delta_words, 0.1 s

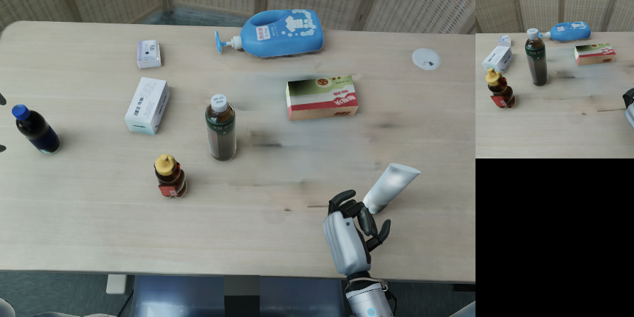R 243 692 240, 56 61 56, -71 -1 71, 69, tips -46 80 124, -60 139 133, -60 81 85, -71 68 75, -75 71 47. L -407 577 351, 47 84 28, -13 -25 96, 72, tips -10 78 131, 2 141 140, 8 93 80, 28 73 79, 49 83 86. Camera 834, 0 89 45, 100 0 0

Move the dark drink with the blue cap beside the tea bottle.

R right 0 open 8t500500500i500500500 L left 18 down 10 away 31 tipnear 4 tipright 1 close 1
